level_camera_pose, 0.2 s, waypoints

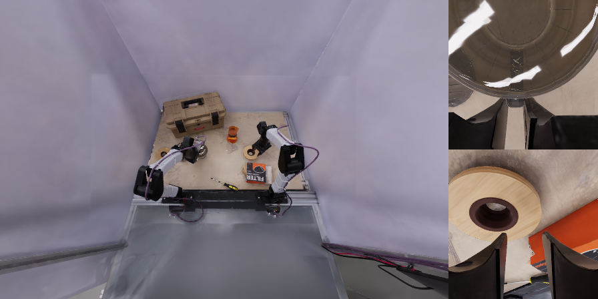R 245 892 467, 6 100 3, 64 -2 -77, 39. L -204 909 411, 20 92 33, 86 0 -51, 15. Camera 961, 1 88 48, 100 -1 0
R561723367506600503564498423039 L449727353520592533586500449015

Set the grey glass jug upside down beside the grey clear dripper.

L449727353520592533586500449000
